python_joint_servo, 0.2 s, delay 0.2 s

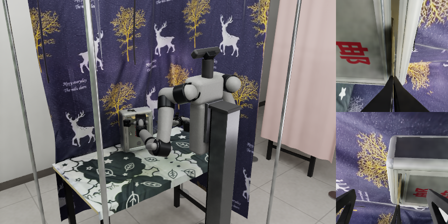R joints 7 38 -58 -122 99 -50 -15, 424 -19 268, 98 17 11, 11 2 -99, 89. L joints 21 33 -7 -127 111 17 6, 471 87 261, 83 -56 -6, 7 -1 100, 0. Camera -1025 1100 959, 72 -60 -34, -64 -77 0
right.servo_j([0.116, 0.655, -1.009, -2.138, 1.736, -0.869, -0.260])
right.gripper.move(0.089)
left.servo_j([0.366, 0.577, -0.121, -2.210, 1.944, 0.296, 0.109])
left.gripper.move(0.000)

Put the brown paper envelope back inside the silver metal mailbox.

right.gripper.move(0.090)
left.servo_j([0.304, 0.584, -0.161, -2.158, 1.953, 0.270, 0.093])
